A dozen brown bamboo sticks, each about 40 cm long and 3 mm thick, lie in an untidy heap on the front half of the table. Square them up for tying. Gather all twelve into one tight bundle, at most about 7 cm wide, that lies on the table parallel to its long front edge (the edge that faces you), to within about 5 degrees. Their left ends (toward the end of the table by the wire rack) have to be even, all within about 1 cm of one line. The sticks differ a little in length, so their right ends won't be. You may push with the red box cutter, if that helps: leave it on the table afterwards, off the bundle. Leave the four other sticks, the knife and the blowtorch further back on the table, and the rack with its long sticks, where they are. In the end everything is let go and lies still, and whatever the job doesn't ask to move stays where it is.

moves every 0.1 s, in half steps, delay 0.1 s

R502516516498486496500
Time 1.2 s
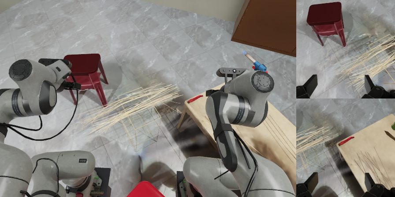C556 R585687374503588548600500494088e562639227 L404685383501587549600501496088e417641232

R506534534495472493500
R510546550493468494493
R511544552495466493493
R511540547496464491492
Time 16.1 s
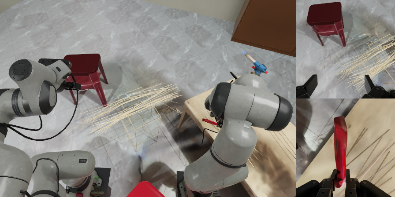C556 R617774375500600500546501589020e573619316 L404685383501587549600501496088e417641232

R500498448500520500490
R500498448502520499490
R501498441502530499490
R499500446500522500490
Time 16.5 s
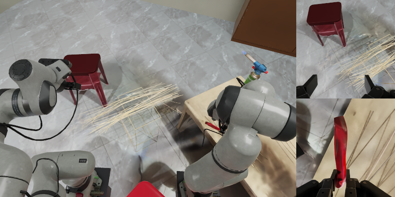C556 R619774363500600499563500578020e576617309 L404685383501587549600501496088e417641232

R498496449501520502490
R502498443500528500490
R499500446500522500490
R499500451503522501490
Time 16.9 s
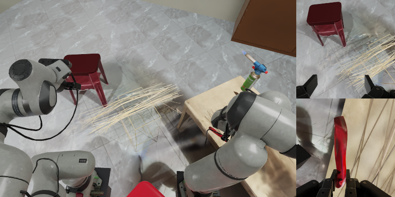C556 R619774353500600499574501567020e580615300 L404685383501587549600501496088e417641232

R501502450500524500490
R501502450502520499490
R496512469503516501490
R496524484500514500490
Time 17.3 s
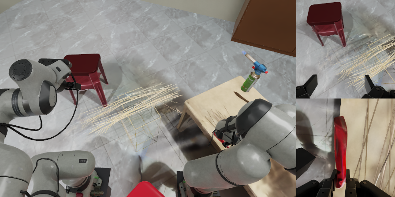C556 R620775342500600500585500552020e582615294 L404685383501587549600501496088e417641232

R497528493499510498490
R497522493502508499490
R496514491503508501490
R496508495
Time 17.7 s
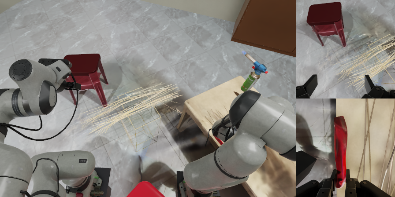C556 R621780340500600500589500546020e581616302 L404685383501587549600501496088e417641232

R494510500
R494512500
R497516499
R498514501
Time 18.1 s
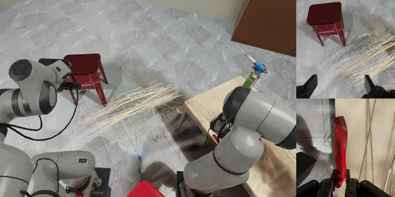C556 R620783340501600499589500546020e579617309 L404685383501587549600501496088e417641232

R499506503
hold
R496500502
R496500500
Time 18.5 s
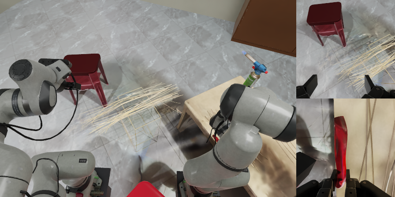C556 R621783340501600500589500546020e579618312 L404685383501587549600501496088e417641232

hold
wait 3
R498500501
R500502500
R500504500
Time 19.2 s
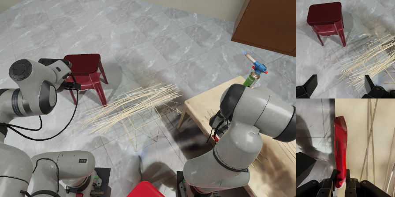C556 R620784340500600500589500546020e579618312 L404685383501587549600501496088e417641232

R502506499
R500508500
R501506502
R500500500
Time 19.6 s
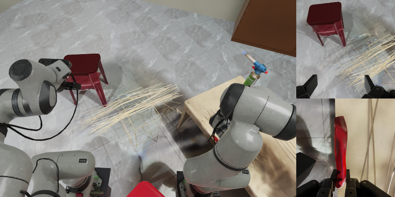C556 R620784340501600500589499546020e579619313 L404685383501587549600501496088e417641232

hold
hold
hold
R503502503
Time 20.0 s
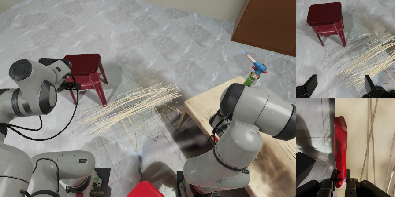C556 R620784340501600500589499546020e579619314 L404685383501587549600501496088e417641232

R506502504
R514502507
R519502509
R525502513
R528502514
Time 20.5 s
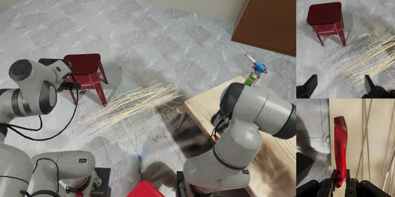C556 R623784341501600500589499546020e580619315 L404685383501587549600501496088e417641232

R530502514
R530502514
R530502516
R532502515
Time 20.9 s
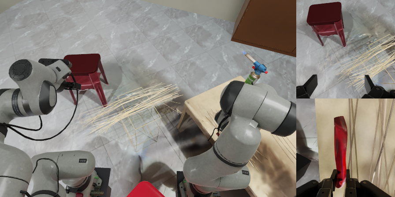C556 R630784345501600500589499546020e581621318 L404685383501587549600501496088e417641232

R535502516
R535502516
R538502519
R539504521
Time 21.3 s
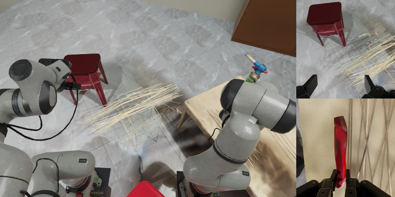C556 R637784348501600500589499546020e583623321 L404685383501587549600501496088e417641232

R541504520
R541504520
R541504520
R542504522
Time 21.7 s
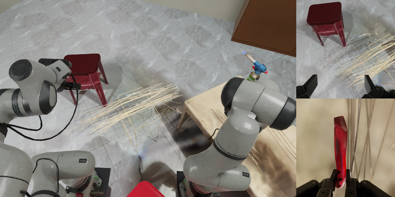C556 R644784352501600500589499546020e585625325 L404685383501587549600501496088e417641232

R539504521
R534504518
R524504512
R519504509
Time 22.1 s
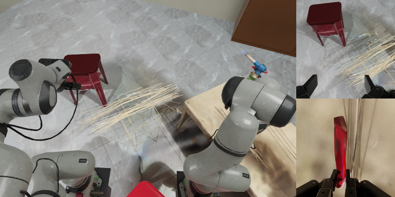C556 R652784356501600500589499546020e587628328 L404685383501587549600501496088e417641232

R516504508
R516506508
R515506509
R514506507
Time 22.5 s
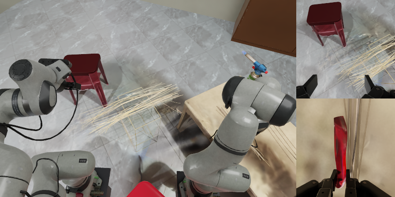C556 R655784358501600500589499546020e588629330 L404685383501587549600501496088e417641232

R514506507
R513506505
R508506503
R503506501
